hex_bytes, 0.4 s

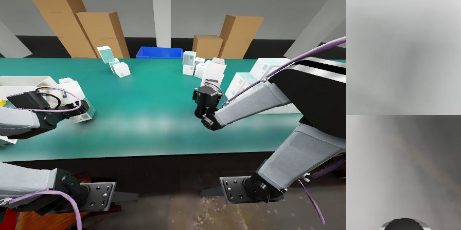R 195 318 436, 38 9 92, 92 -3 -38, 81. L -510 367 363, -30 44 85, 94 -3 35, 84. Camera 466, 2 76 65, 100 -2 0

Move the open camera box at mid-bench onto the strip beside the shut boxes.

80F8A17E57BC7FC80030497986C7A8826977816273
